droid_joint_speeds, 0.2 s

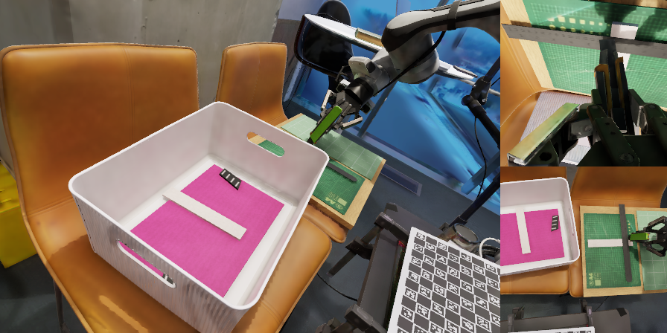R joints -61 61 31 -74 11 113 -140, 609 -300 124, 18 65 -74, -98 2 -22, 32. Camera 455 442 440, 33 -73 -60, -77 -57 27

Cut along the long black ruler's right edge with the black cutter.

[0.00, -0.02, 0.00, -0.04, 0.00, 0.03, 0.00, 1.00]
